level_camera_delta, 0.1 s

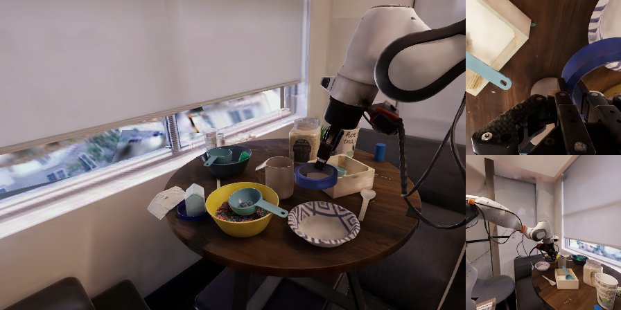R 198 278 574, -26 95 17, -53 0 -85, 12. Camera 400, -3 38 92, 100 8 0

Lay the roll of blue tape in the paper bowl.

R489528437501487505488
